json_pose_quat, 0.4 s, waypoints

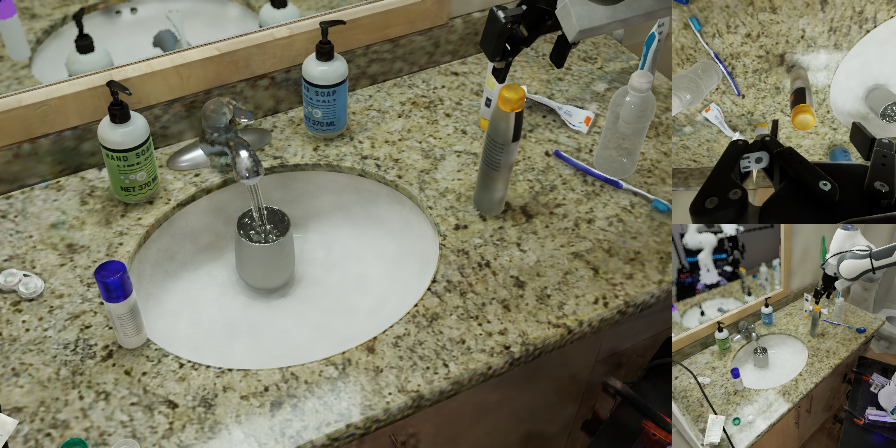R 437 -206 239, 19 -9 -98, 43 90 0, 76. Camera 82 532 771, 47 -53 -71, -75 -66 0
{"arm": {"position": [0.437, -0.206, 0.239], "rotation": [0.100, 0.218, 0.971, -0.022], "gripper": 0.076}}

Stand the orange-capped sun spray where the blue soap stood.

{"arm": {"position": [0.448, -0.215, 0.206], "rotation": [0.100, 0.219, 0.970, -0.023]}}
